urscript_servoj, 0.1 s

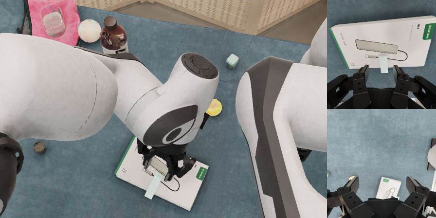R joints 0 -40 1 -153 1 111 45, 324 -243 302, -3 0 -100, -100 -1 3, 85. L joints -18 8 -22 -143 -3 130 -63, 272 -10 76, -33 17 -93, -36 -93 -4, 46. Camera 18 -69 1003, 40 7 -91, 18 -98 0
servoj([0.0017, -0.7031, 0.0093, -2.6758, 0.0117, 1.9419, 0.7809]) # right
rq_move(0) # right
servoj([-0.3228, 0.1480, -0.3875, -2.4969, -0.0437, 2.2675, -1.1061]) # left
rq_move(118) # left

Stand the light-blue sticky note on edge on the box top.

servoj([-0.3655, 0.1693, -0.4118, -2.4396, 0.0777, 2.1522, -1.0370]) # left
rq_move(82) # left
